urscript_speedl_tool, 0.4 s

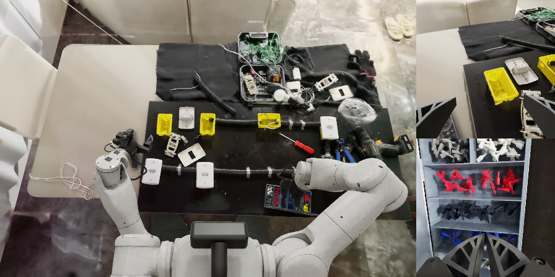R 390 1224 178, -3 98 -19, 17 19 97, 3. L -275 1065 411, 23 60 77, 96 -1 -28, 90. Camera 1248, 1 94 35, 100 -1 0

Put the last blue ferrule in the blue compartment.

speedl(in_tool([0.001, -0.001, 0.000, 0.00, 0.00, 0.01]), a=5) # right
rq_move(203) # right
speedl(in_tool([0.000, 0.000, 0.000, 0.00, 0.00, 0.00]), a=5) # left
rq_move(0) # left
